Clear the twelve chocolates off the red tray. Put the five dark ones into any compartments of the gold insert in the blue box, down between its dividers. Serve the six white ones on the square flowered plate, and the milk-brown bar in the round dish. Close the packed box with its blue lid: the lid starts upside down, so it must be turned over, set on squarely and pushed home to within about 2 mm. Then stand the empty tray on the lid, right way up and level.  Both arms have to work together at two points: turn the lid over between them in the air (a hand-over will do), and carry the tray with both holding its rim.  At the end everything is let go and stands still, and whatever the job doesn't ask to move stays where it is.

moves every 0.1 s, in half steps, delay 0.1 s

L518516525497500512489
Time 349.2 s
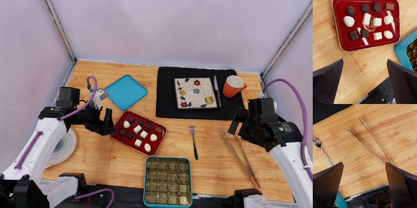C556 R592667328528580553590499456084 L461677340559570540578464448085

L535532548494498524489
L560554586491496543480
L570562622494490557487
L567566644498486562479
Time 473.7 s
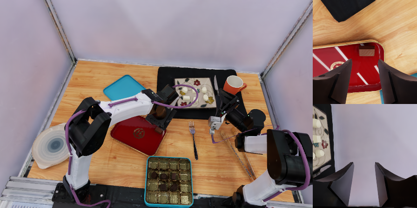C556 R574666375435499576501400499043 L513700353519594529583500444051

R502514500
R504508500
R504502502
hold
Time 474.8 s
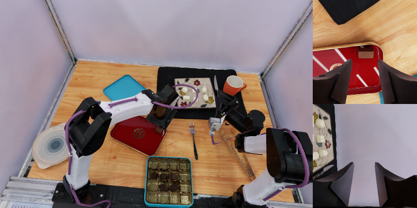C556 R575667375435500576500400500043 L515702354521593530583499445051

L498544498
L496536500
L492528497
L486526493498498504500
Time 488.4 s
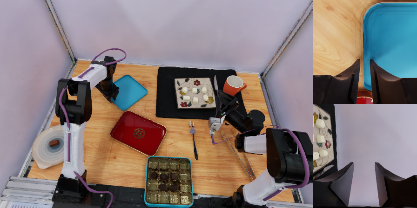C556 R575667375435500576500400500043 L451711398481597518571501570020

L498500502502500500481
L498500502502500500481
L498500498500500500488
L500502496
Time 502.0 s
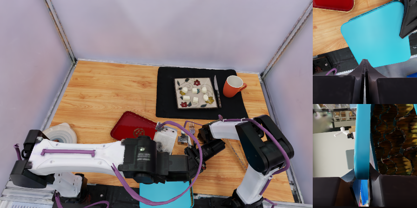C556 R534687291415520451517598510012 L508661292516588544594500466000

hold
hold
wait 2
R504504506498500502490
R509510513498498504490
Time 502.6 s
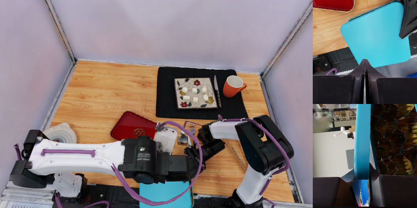C556 R533687291415519451517598510012 L508661292516588544594500466000

R515510517
R517504521
R521496519508500503490
R521492515508498501490
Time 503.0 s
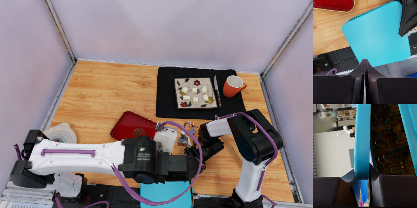C556 R535689293415516450515599506012 L508661292516588544594500466000

R521496509506496500490
R521500509504494498490
R518504505500494496490
R518508505498494496490
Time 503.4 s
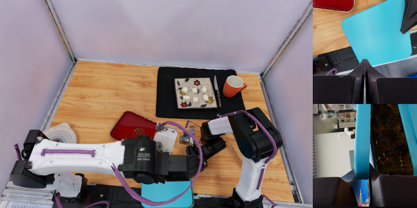C556 R536688294414515452514599505012 L508661292516588544594500466000

R516508503496494496490
R516510503496494496490
R516508503496494498490
R514508501498496498490
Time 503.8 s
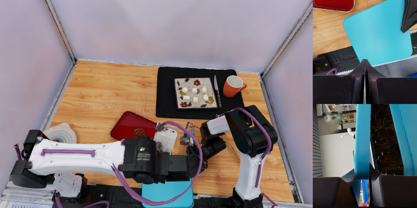C556 R536690294414512451515599500012 L508661292516588544594500466000

R514504501
R512502501504494498490
R512500501504494500490
R512500501504494500490
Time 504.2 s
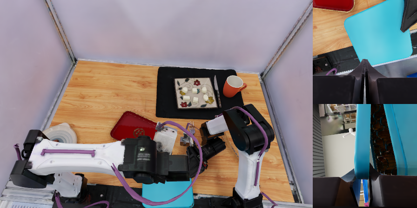C556 R536690294414512451514599498012 L508661292516588544594500466000

R512500501504494498490
R512498503504494498490
R512498501504494498490
R508500499
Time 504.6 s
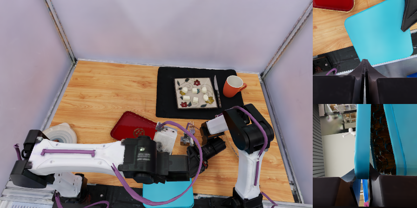C556 R537690294414512451515599499012 L508661292516588544594500466000

R506500498
R504500498
hold
hold
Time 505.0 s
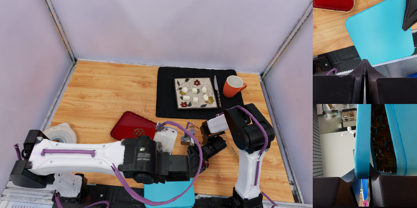C556 R538690294415513450515599500012 L508661292516588544594500466000

hold
hold
hold
hold
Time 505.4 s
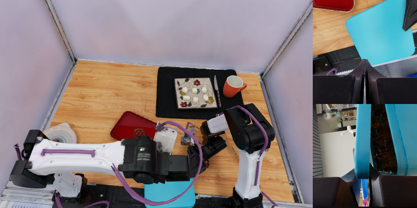C556 R538690294415513449515599500012 L508661292516588544594500466000

hold
hold
R500500500500502500514
R500500500500502500511
R506506500500502500510
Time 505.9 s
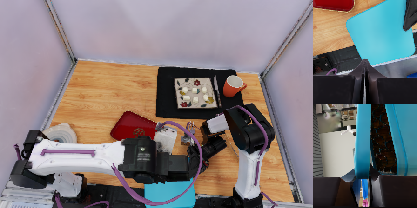C556 R538690294415513449515599500022 L508661292516588544594500466000

R510512499
R520514499
R526512496
R534510494
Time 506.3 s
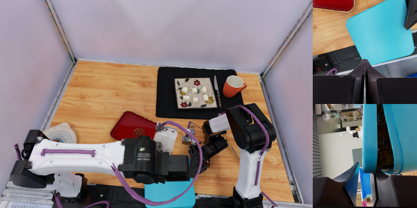C556 R540691296414514451515599502022 L508661292516588544594500466000

R539506489494498498500
R541500487494496498500
R545494485492496499500
R535486484492494499500
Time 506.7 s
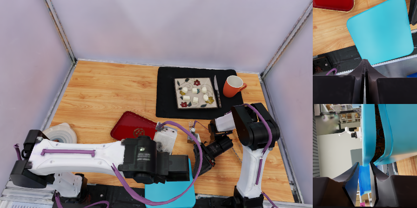C556 R546692297413515452515599503022 L508661292516588544594500466000

R527482482492494501500
R515484483492494501500
R509488483494494500500
R505492488496496500500
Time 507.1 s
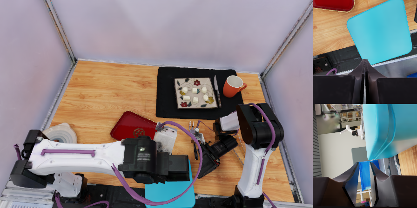C556 R549690296414514451515599501022 L508661292516588544594500466000

R503494490
R501496490
R501496490
R501496492
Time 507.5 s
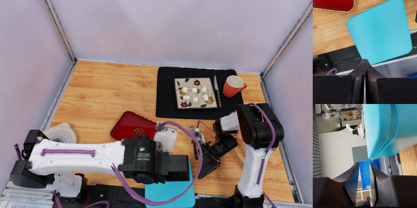C556 R549690295415514450515599501022 L508661292516588544594500466000

R502496494
hold
hold
hold
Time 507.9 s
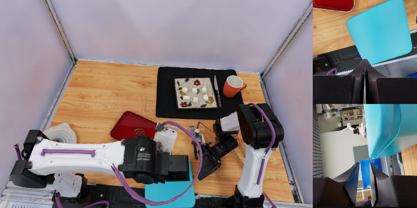C556 R549689294415513449515599500022 L508661292516588544594500466000

hold
hold
hold
hold
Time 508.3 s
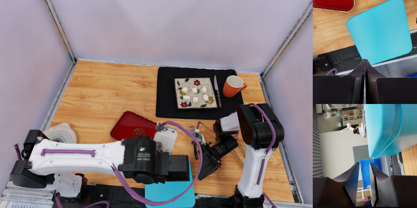C556 R549689294415513449515599500022 L508661292516588544594500466000

hold
R500520502513510489477 L482530499492488501500
R500538502527518478477 L462562498484474501500
R500556506542528467486 L438602496472458502500
R499572518550532463500 L434620496466442498500
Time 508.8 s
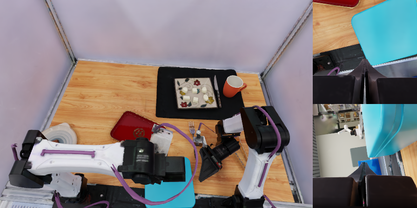C556 R550690292414523455522597509000 L501670293507591541596505472000

R498580526550534461500 L447624493465442492500
R498582534544534463500 L465620490469446490500
R491564541530528474500 L497604490479462485500
R483542543519520485500 L519590491487476485500
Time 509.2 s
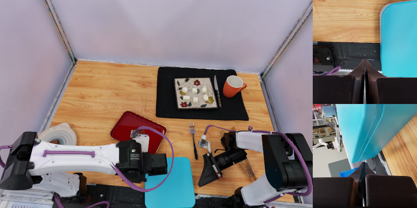C556 R550699290415547475541588526000 L489689293495596529600507496000

R477524542508512493500 L540564495493486484500
R472516530504506498500 L548546499495490486500
R471510524504506502500 L550528501497492488500
R471506520504504502500 L542518501497492492500
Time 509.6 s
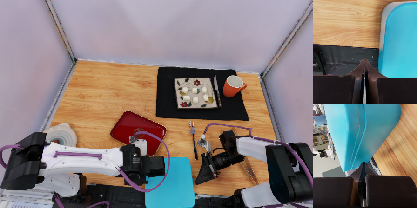C556 R548702292416551479545585526000 L492697293498596527600502499000

R471504520504504504500 L536510500498492494500
R469500520504504504500 L536506500498492496500
R475502518504504506500 L540500499498494496500
R481500517504504506500 L544496501498494494500
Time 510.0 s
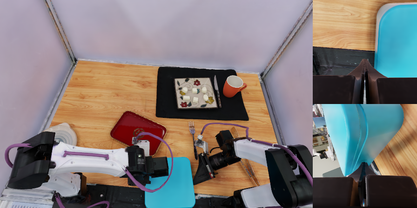C556 R546702292417552479547585525000 L494699293497596526600503500000

R485500519504504506500 L538494500497494492500
R487498519504502506500 L530496500498494494500
R487498517506502506500 L524498498498494494500
R487500517506500506500 L522498499498494494500
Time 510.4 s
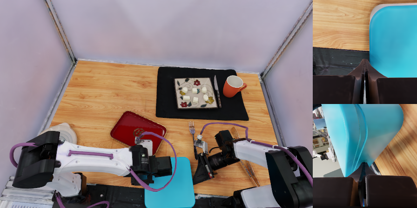C556 R545702293417552480547585524000 L497699293498597526600502500000

R487500515506500506500 L522498499500494494500
R491498513504500506500 L520498499500496496500
R493498510502500506500 L520496499500496496500
R494498506 L520496501500496494500
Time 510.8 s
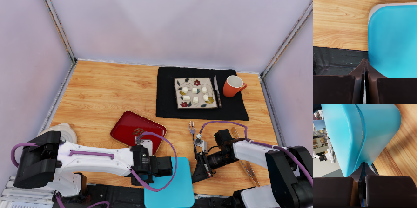C556 R544703294417552481547584526000 L496699293496597526600504501000

R496496504 L520496501499496492500
R496494502 L520496501499498490500
R496492502 L520496501499498490500
R496492502 L520496501499498492500
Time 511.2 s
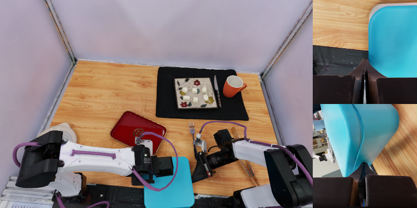C556 R544703294417552481547585526000 L496699293495597525600505502000

R496494502 L520496501499498492500
R496494502 L520496501499500492500
R496494502 L518496501501500492500
R496494502 L518496503501500492500
R496494502 L518496503501500492500
R496494502 L496490502501500492500
R496494502 L474486502501500492500
R496494502 L476454502501500492500
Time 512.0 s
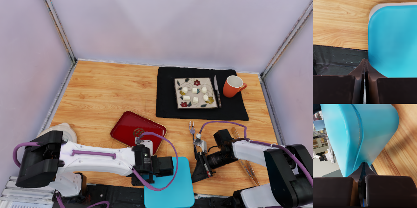C556 R544703294416552481546585526000 L496698292496597525600503502000

R498494502 L478428501
R506494502 L518446503502518504500
R520502499 L538476504501534518500
R532510496499500490500 L550518499502554534500
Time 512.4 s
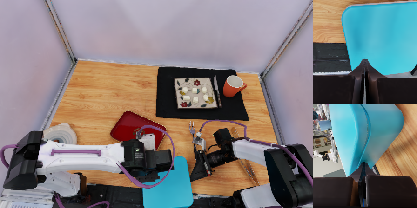C556 R543700296413546481540587527000 L510684294517595527598482502000

R540514491499500488500 L560542498505570542500
R535516488497498486500 L556536496505574540500
R527516482497496486500 L546526495506572536500
R521518481497496486500 L497538492504554536500
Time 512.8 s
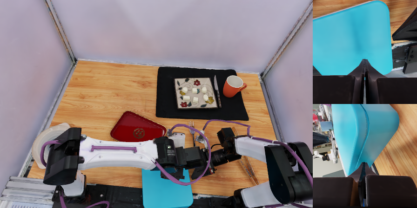C556 R545700297412545483540588528000 L531687295521594525596485477000

R519518483497498486500 L455554491502538538500
R519518485497498486500 L423566489503526540500
R519518485495498484500 L415568489501520540500
R517518485495498486500 L413574490501518540500
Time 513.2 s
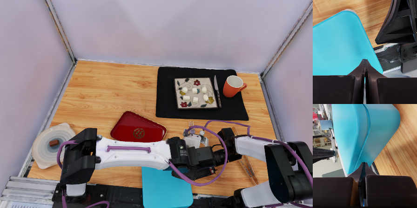C556 R545700296412545482539588528000 L537689295525594525593484467000

R515518487497498486500 L413574490501516540500
R513518491499498486500 L413566490501514540500
R512514493499500490500 L413558492501514540500
R508510493499500492500 L413536492501514540500
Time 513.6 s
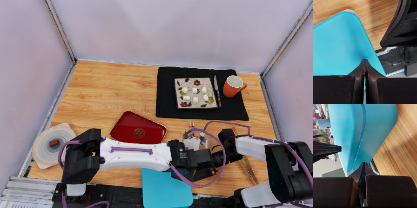C556 R547701295415549481543586527000 L537693295525594525593484466000

R504506496 L411518490501514540500
R500502496 L409496490501514540500
L409474490501514540500
R498498500 L411478490500514538500
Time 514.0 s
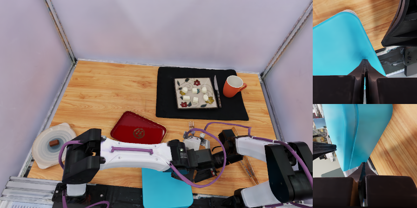C556 R548702294416551481545585527000 L537691295525594525593485466000

R496498502 L407492490501514540500
R498498502 L401510488501512542500
L403514490501512540500
L409512490500512538500
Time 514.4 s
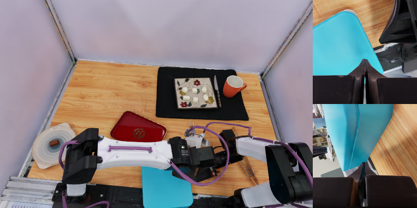C556 R548702295416551481545585527000 L536688295523594524593486466000

L413512490500512536500
L417512491500512534500
L425510493500510530500
L434512496500506526500
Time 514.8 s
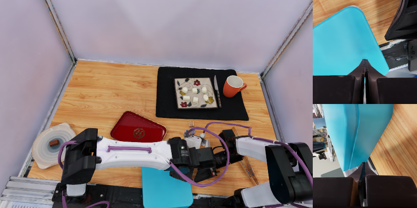C556 R548702295416551481545585527000 L533688294519595524592491461000

L446514498500502524500
L460512499501500518500
L474508500501498512500
L486506501501498508500
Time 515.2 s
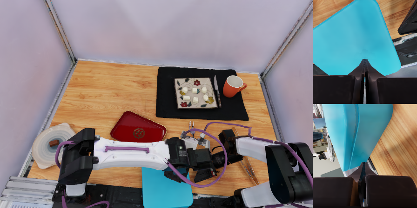C556 R548702295416551481545585527000 L527689293512597523591498460000

L494504502
L500504502
L504502502
L506502502
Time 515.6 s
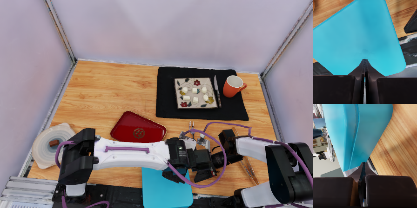C556 R548702295416551481545585527000 L525689294510597523592500460000

L506502502
L506502502
L506502502
L506502500
L506502500
L504502500
L504502500
hold
